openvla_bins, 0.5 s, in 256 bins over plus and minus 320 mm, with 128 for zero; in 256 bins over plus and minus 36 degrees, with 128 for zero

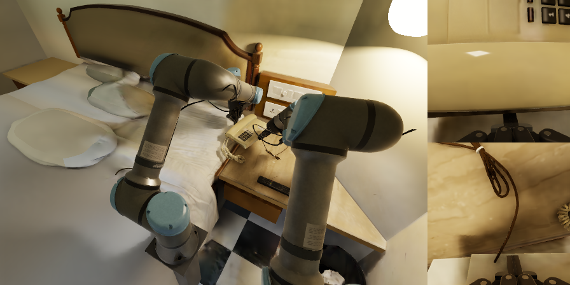R 254 -26 1135, -35 41 84, -72 46 -52, 0. L 130 -110 1228, 11 81 58, -71 47 -52, 0. Camera 1044, 0 -74 -68

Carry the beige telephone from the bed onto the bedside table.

136 134 122 128 132 131 0 137 133 123 128 132 131 0
